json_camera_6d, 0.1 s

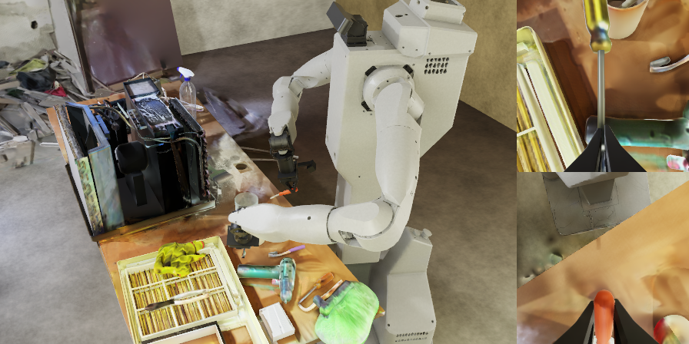R 127 64 2017, 24 82 52, -11 56 -82, 15. L -45 240 1791, 3 43 90, 100 3 -5, 3. Camera 1340, 0 -83 -56
{"right": {"position": [0.127, 0.064, 2.017], "rotation": [0.964, -0.139, -0.227, -0.113, 0.558, -0.822], "gripper": 0.015}, "left": {"position": [-0.045, 0.240, 1.791], "rotation": [0.050, -0.901, 0.432, 0.998, 0.031, -0.049], "gripper": 0.003}}

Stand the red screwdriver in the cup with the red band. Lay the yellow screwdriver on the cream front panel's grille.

{"right": {"position": [0.096, 0.060, 1.989], "rotation": [0.855, -0.157, -0.494, -0.356, 0.516, -0.779], "gripper": 0.000}, "left": {"position": [-0.062, 0.263, 1.766], "rotation": [-0.249, -0.880, 0.405, 0.958, -0.163, 0.235], "gripper": 0.000}}
